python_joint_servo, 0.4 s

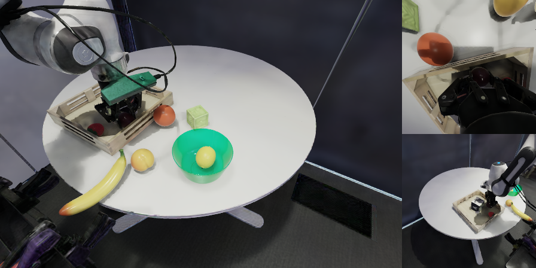R joints 0 34 3 -127 -5 162 -67, 535 34 28, 0 0 -100, -97 25 0, 48. Camera 243 -423 463, 61 37 -71, 53 -85 1
arm.servo_j([-0.003, 0.600, 0.059, -2.211, -0.081, 2.823, -1.173])
arm.gripper.move(0.048)

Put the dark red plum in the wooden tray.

arm.servo_j([-0.005, 0.588, 0.060, -2.222, -0.080, 2.823, -1.174])
arm.gripper.move(0.088)
